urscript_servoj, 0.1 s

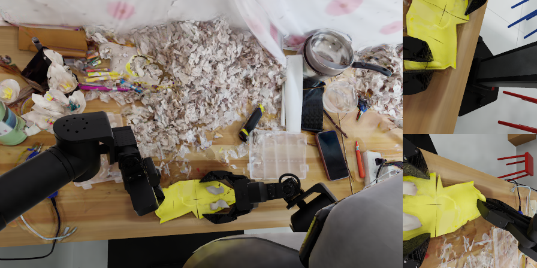R joints 24 -25 23 -113 23 4 60, 166 9 5, -3 79 -61, 100 4 0, 86. L joints -28 55 -67 -102 -19 -33 -72, 155 138 14, -49 -30 -82, -33 93 -14, 9. Camera 151 200 860, 23 -23 -95, -5 -97 22
servoj([0.4274, -0.4333, 0.3962, -1.9738, 0.4060, 0.0746, 1.0478]) # right
rq_move(19) # right
servoj([-0.4891, 0.9528, -1.1609, -1.7761, -0.3270, -0.5788, -1.2627]) # left
rq_move(230) # left

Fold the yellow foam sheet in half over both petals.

rq_move(23) # right
servoj([-0.4741, 1.0406, -1.1315, -1.9675, -0.3668, -0.4983, -1.2486]) # left
rq_move(239) # left
